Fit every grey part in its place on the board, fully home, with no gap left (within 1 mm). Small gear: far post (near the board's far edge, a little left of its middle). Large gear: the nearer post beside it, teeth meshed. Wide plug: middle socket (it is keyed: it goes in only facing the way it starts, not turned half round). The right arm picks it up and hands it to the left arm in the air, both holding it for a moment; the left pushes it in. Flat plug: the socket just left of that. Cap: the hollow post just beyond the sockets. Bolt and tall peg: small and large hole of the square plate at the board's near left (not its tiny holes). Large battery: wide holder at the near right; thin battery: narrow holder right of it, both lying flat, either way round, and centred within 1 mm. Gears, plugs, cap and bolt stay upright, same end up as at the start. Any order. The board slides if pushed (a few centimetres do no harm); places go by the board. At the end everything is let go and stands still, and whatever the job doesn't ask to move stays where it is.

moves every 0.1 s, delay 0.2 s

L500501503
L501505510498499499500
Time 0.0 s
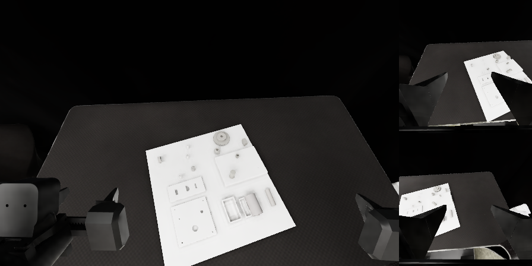C557 R576583269502565576600502496087 L449582272500564577600501500086

L502511521496498499500
L503517531495496498500
L504524539494495498500
L505531544493495498500
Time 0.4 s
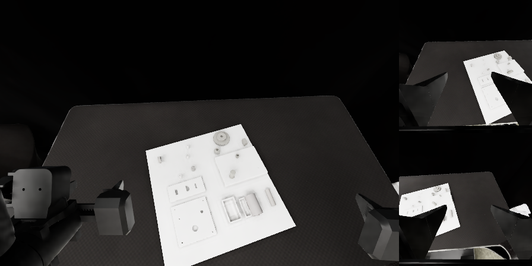C557 R576583269502565576600502496086 L450585277500567575600499502086

L507539547492495498500
L508546548492494499500
L509552547492493499500
L510557544492493499500
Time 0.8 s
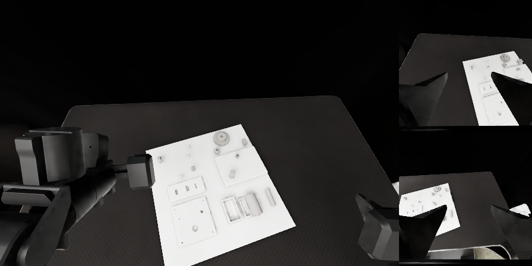C557 R576583269502565576600502496086 L452599295496574567600497509086

L511559539492494499500
L510559533493495500500
L509554526494495500500
L508546519495496500500
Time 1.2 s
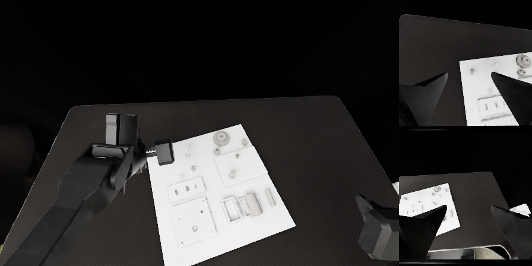C557 R576583269502565576600502496086 L456623311491581557598498518086

L506536513496497501500
L504522507
L502508503
hold
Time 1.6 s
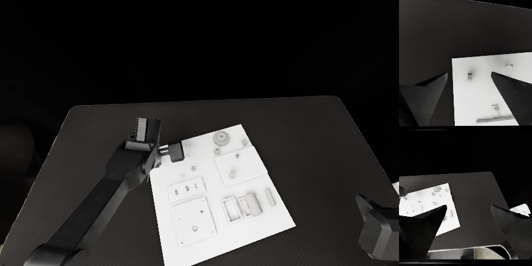C557 R576583269502565576600502496086 L459640318488585551597500523086

hold
hold
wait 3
L500503499500500500460
L501506499500501500460
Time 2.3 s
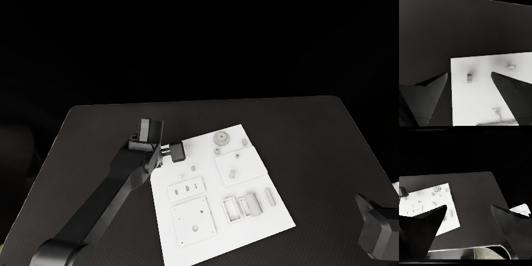C557 R576583269502565576600502496086 L459641318488585551597500524086

L501508498500502500460
L501504499500502500473
L500504499500501500495
L501505500
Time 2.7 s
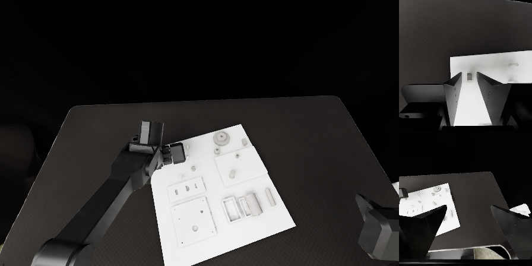C557 R576583269502565576600502496086 L459643318488585551597500523026

L501506500
L501505500
L500504500
L500503500499500500490
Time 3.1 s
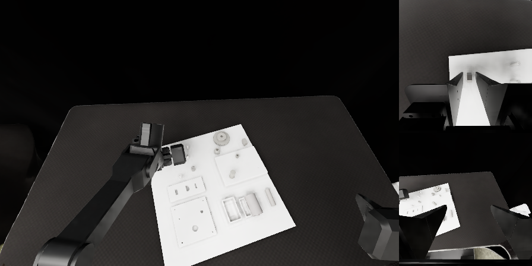C557 R576583269502565576600502496086 L459645318489585552598500522023

L500502500500500500491
L500501500500500500485
L500502499500500500487
L500501500500500500493
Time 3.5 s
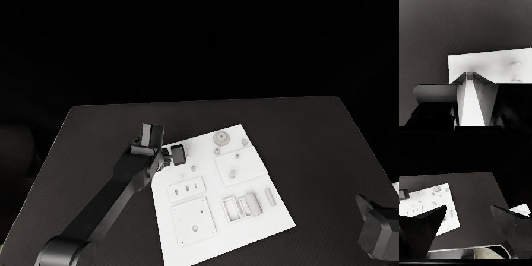C557 R576583269502565576600502496086 L459646318489585551598500522010

L500501499499500500493
L500500500500500500493
L500497500
L500493500
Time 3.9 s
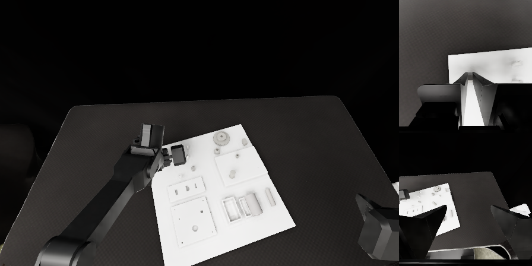C557 R576583269502565576600502496086 L459646318489585551598500522007

L500490500
L500490500
L500495500
L500498500
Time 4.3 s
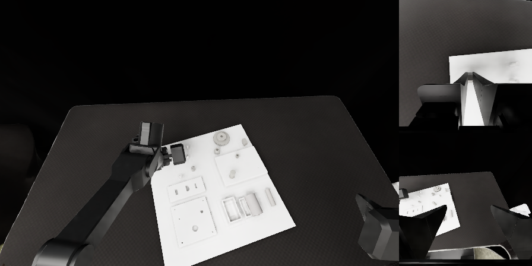C557 R576583269502565576600502496086 L459644318489585551598500522007

hold
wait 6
L505499495
L517497480500498500493
L530497461499496500493
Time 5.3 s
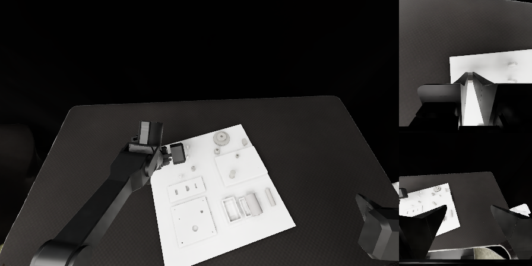C557 R576583269502565576600502496086 L459643317489585551598500522007

L535497447500495500493
L532498443500495500493
L523500448501495500493
L513501465501497500493
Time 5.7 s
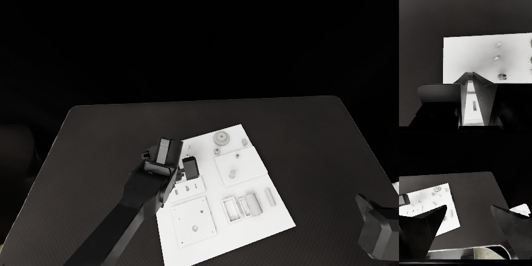C557 R576583269502565576600502496086 L471641301486585550596500526007

L504501485
L500500497
hold
hold
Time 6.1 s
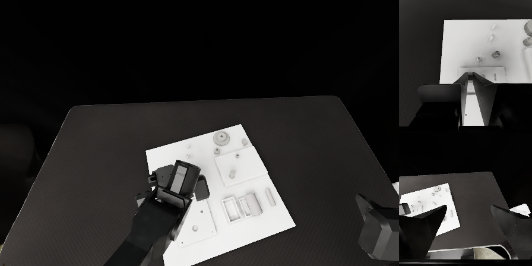C557 R576583269502565576600502496086 L476641290484585551595500530007

hold
L500503500
L501505500
L501506500
L500505500
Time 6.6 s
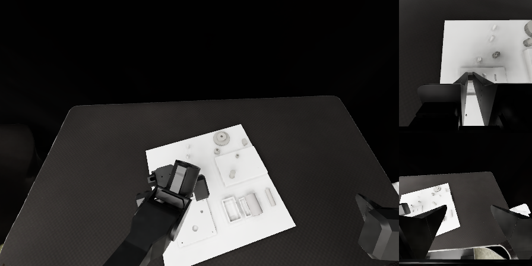C557 R576583269502565576600502496086 L476641290484584551595500530007

L499505500
L499504500
L500504500
L501503500
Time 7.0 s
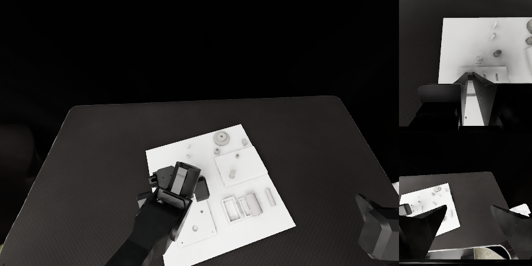C557 R576583269502565576600502496086 L476643290484584551595500530007

L502502499
L500501500
L497501501
L497501500
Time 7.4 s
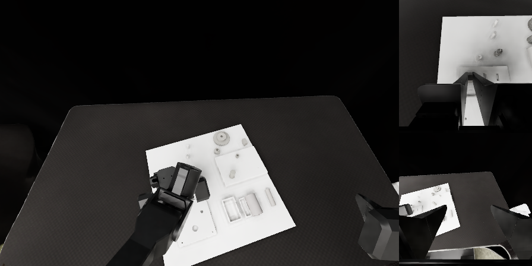C557 R576583269502565576600502496086 L476644290484584551595500530007

L500501499
L503502499
L503501499
L501502500
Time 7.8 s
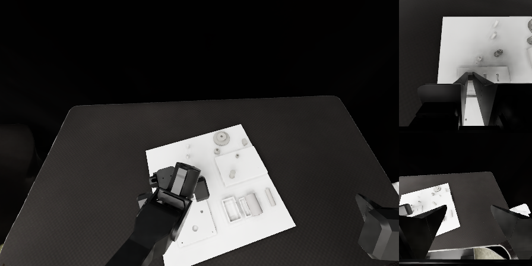C557 R576583269502565576600502496086 L476644290484584551595500530007

L499504501
L499504501
L499502501
hold
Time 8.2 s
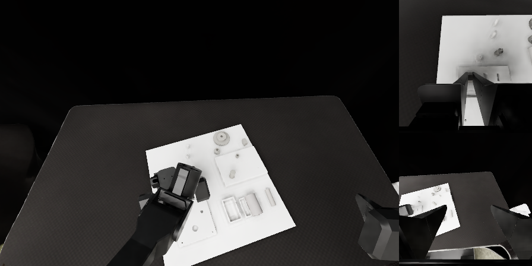C557 R576583269502565576600502496086 L476645290484584551595500530007

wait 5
L500502500
L500505500
L500505499
L500503500
L500501500499500500514
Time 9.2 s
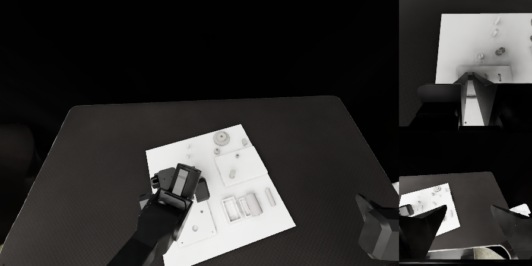C557 R576583269502565576600502496086 L476646290484584551595500530007

L500499499499500500510
L499499500500499500509
hold
L499494500
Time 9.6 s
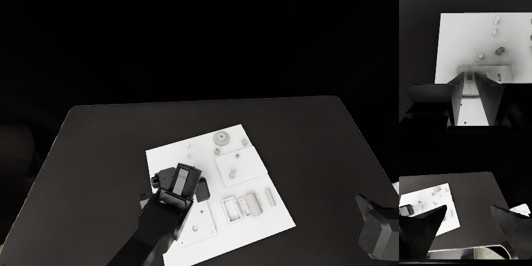C557 R576583269502565576600502496086 L476646290484585551595500530018

L500488499
L500488500
L500488500500500500511
L499487500500500500511
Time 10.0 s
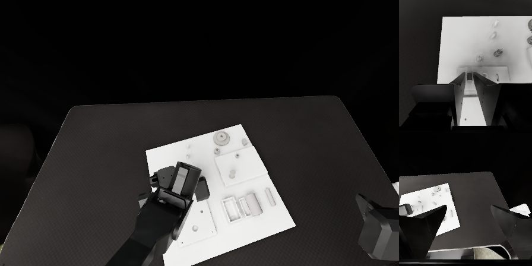C557 R576583269502565576600502496086 L476643290484585551595500530015

L500490500500500500505
L500496499
hold
hold
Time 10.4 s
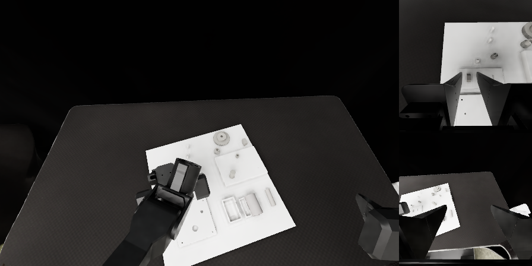C557 R576583269502565576600502496086 L476639290484585551595500530027

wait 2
L501501503499502500500
L506502508498507500500
L512502517498514500500
L517504523498520500500
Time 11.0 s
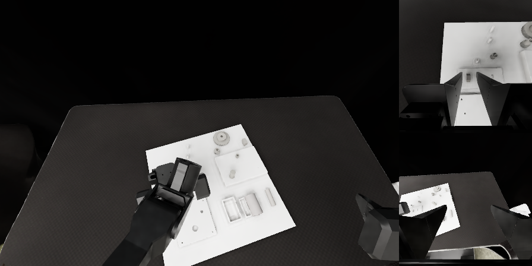C557 R576583269502565576600502496086 L477639291485585551596500529027

L520504526498524500500
L521504528499526500500
L520503528501525500500
L516504524502523500500
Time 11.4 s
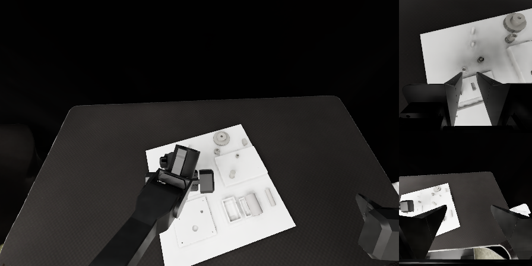C557 R576583269502565576600502496086 L483641300499586550600500501027

L513502519502518500500
L509501512502511500500
L504501505501505500500
hold
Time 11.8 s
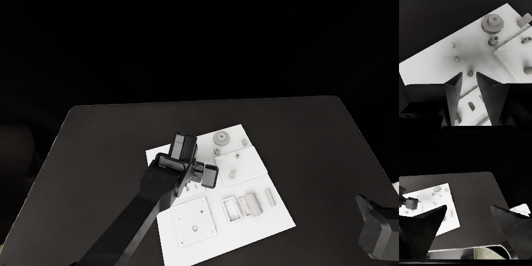C557 R576583269502565576600502496086 L489642309514585550596500473027

hold
hold
hold
hold
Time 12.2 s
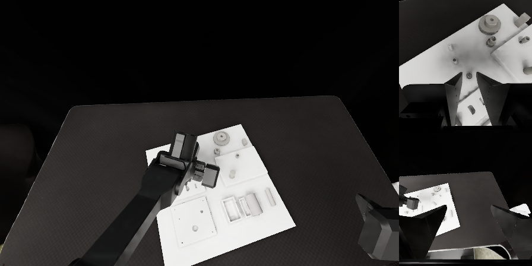C557 R576583269502565576600502496086 L490643309515585550596501470027

hold
L500503500
L500507500
L499508500
L500508500
L500507500
L500506500
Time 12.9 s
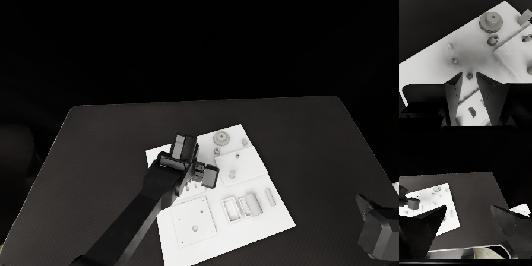C557 R576583269502565576600502496086 L489645309515585550596500470027

L500504500
L500502500500500499491
L500501500500500499491
L500501500500500500481
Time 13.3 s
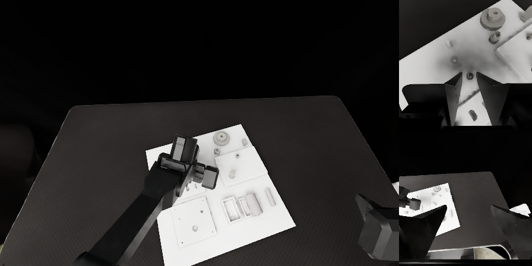C557 R576583269502565576600502496086 L489647310515585550596500470023

L500501499500500500483
L500500500500500500490
L499501500500500500490
L500500500500500500490
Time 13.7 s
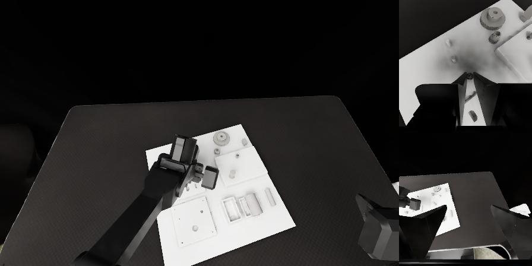C557 R576583269502565576600502496086 L489647310516585550595500470010

L500497499
L500492500
L500488500
L500486501
L500492500
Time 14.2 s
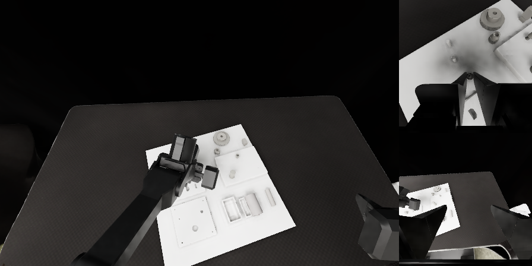C557 R576583269502565576600502496086 L489646309516585550595500470010

L500497500
hold
hold
L489495493500498500490
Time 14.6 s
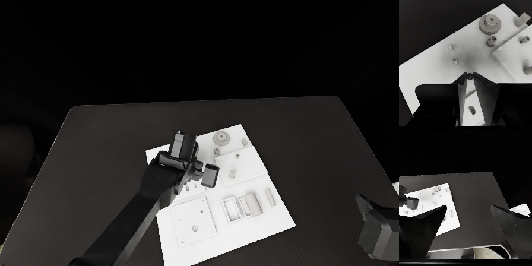C557 R576583269502565576600502496086 L489643309516585550595500470010

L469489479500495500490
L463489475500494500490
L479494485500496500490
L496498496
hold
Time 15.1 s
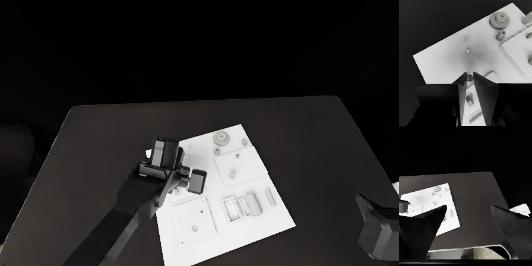C557 R576583269502565576600502496086 L479640303513585551597500476005

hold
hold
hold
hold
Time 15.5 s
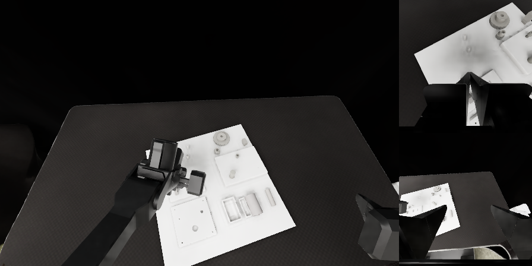C557 R576583269502565576600502496086 L479639302513585551597500476000

L500500500500499499500
L500500500500497498500
L499500500500494497500
L499501500499492495500
L499501499498491494500
L500501499498490493500
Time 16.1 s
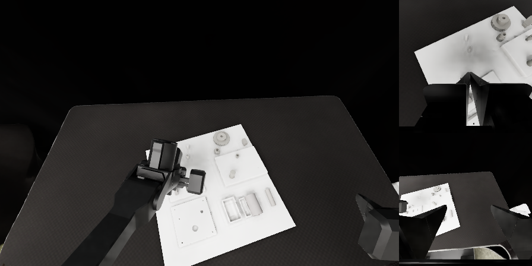C557 R576583269502565576600502496086 L479639302513585551598496482000

L500501499498489492500
L500501498498487491500
L499501498498485491500
L498501499498484490500
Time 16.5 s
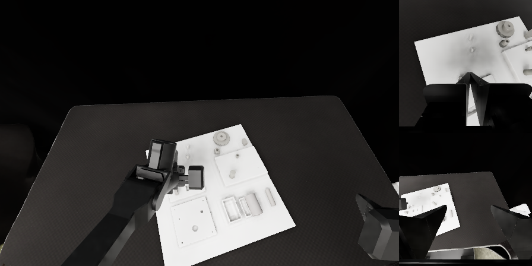C557 R576583269502565576600502496086 L479639302513585551599487497000

L499501499497483489500
L499501499497482488500
L499501499497481487500
L498502499497480487500
